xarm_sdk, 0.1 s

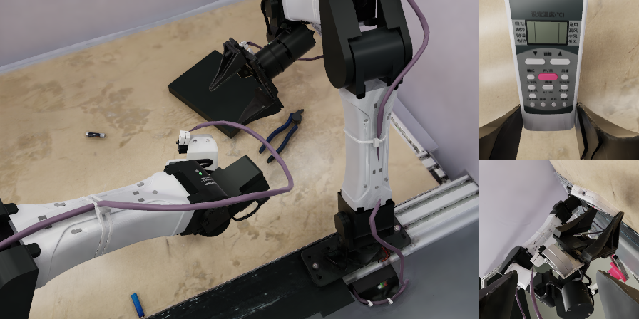R 296 -187 170, -10 93 -34, -50 -35 -79, 80. L 174 -42 55, 63 9 -77, -19 -95 -27, 54. Camera -133 -23 731, 48 -20 -86, -41 -91 -1
right.set_servo_cartesian([295.9, -187.0, 169.5, -113.5, 30.3, -6.1])
right.set_gripper_position(720)
left.set_servo_cartesian([174.5, -42.3, 55.4, -160.9, -35.5, -22.5])
left.set_gripper_position(489)

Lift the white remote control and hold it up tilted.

right.set_servo_cartesian([294.1, -184.9, 170.3, -113.6, 30.3, -5.7])
right.set_gripper_position(723)
left.set_servo_cartesian([190.6, -33.3, 95.2, -143.8, -48.3, -48.5])
left.set_gripper_position(381)
